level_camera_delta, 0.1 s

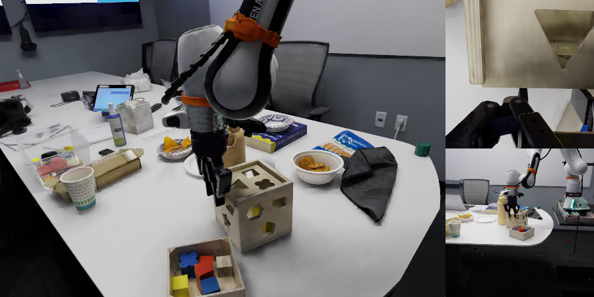R -45 361 531, 0 100 0, 44 0 -90, 45. Camera 481, -3 42 91, 100 8 0

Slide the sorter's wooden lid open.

R512492500501500500499
